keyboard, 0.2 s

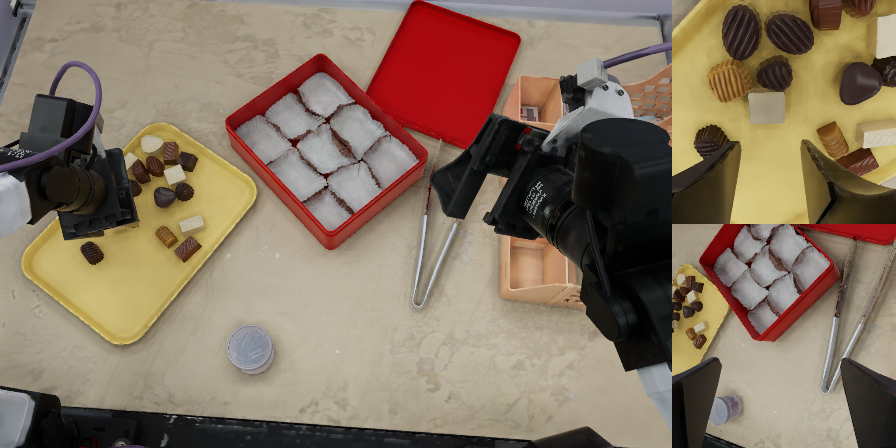R 154 545 274, -28 55 78, 90 43 2, 87. L -304 758 319, -5 93 36, 96 -5 26, 46. Camera 808, 1 92 39, 100 -1 0

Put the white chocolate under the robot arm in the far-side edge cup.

L> f5 k1 x1
